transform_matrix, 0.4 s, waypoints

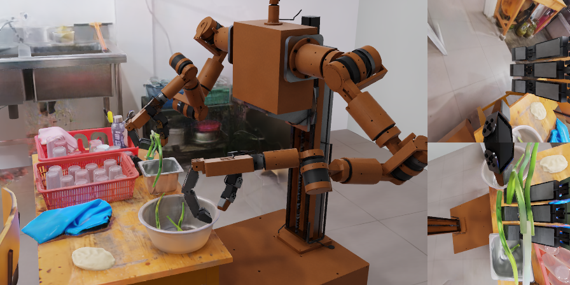R 437 -109 258, -56 53 -64, -12 72 69, 12, tips -135 -60 124, -114 -76 115, -88 -100 115, -68 -127 103. L 532 444 267, -9 23 -97, 94 35 -1, 37, tips -134 62 126, -134 107 126, -108 131 124, -83 155 113. Base. Camera 1158 1498 913, -48 -81 -34, -86 51 0
right matrix: -0.823 -0.118 -0.556 0.437 -0.459 0.715 0.528 -0.109 0.336 0.689 -0.642 0.258; gripper: 0.012; thumb: -0.135 -0.060 0.124; index: -0.114 -0.076 0.115; middle: -0.088 -0.100 0.115; ring: -0.068 -0.127 0.103
left matrix: -0.335 0.938 -0.092 0.532 0.909 0.348 0.229 0.444 0.247 -0.007 -0.969 0.267; gripper: 0.037; thumb: -0.134 0.062 0.126; index: -0.134 0.107 0.126; middle: -0.108 0.131 0.124; ring: -0.083 0.155 0.113
base: 0.000 0.000 0.000

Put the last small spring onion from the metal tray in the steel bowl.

right matrix: -0.823 -0.117 -0.556 0.437 -0.458 0.715 0.528 -0.109 0.336 0.689 -0.642 0.258; gripper: 0.011; thumb: -0.136 -0.059 0.124; index: -0.114 -0.076 0.116; middle: -0.089 -0.101 0.115; ring: -0.069 -0.127 0.103
left matrix: -0.335 0.938 -0.092 0.532 0.909 0.348 0.229 0.444 0.246 -0.007 -0.969 0.267; gripper: 0.036; thumb: -0.134 0.063 0.126; index: -0.135 0.107 0.126; middle: -0.107 0.130 0.124; ring: -0.084 0.155 0.113
base: 0.004 0.020 0.000
